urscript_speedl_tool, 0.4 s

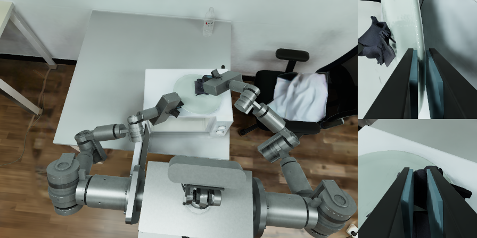R 150 968 589, -50 65 57, 82 16 55, 10. L 18 1002 473, 63 59 50, -47 80 -36, 6. Camera 1063, 1 93 37, 100 -2 0

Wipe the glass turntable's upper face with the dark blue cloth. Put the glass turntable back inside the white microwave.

speedl(in_tool([0.000, 0.000, 0.000, 0.00, 0.00, 0.00]), a=5) # right
rq_move(255) # right
speedl(in_tool([0.000, 0.001, -0.004, 0.00, 0.00, 0.00]), a=5) # left
rq_move(255) # left
